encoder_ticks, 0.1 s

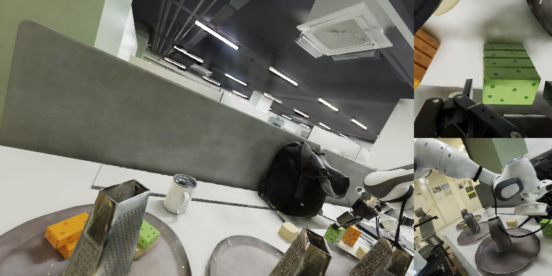R joints -48 54 14 -86 2 151 -45, 629 -432 71, 29 1 -96, -4 100 0, 86. Camera 312 513 346, 88 -45 -16, -37 -86 36
1504,2659,2207,1067,2072,3765,1531,86

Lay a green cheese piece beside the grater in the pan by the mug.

1504,2659,2207,1067,2072,3766,1531,81
